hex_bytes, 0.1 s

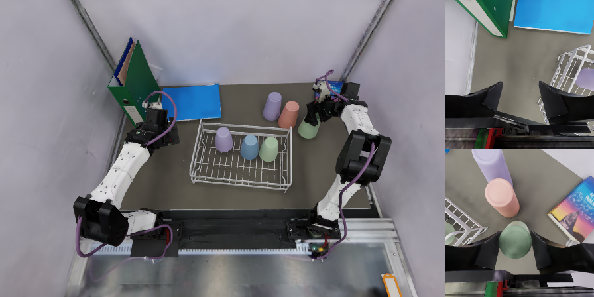R 364 818 624, -42 67 61, 83 1 56, 68. L -272 763 480, -21 73 65, 97 6 24, 86. Camera 944, -3 87 49, 100 4 0

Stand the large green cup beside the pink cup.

7F280182180080080089A800800800800800800000
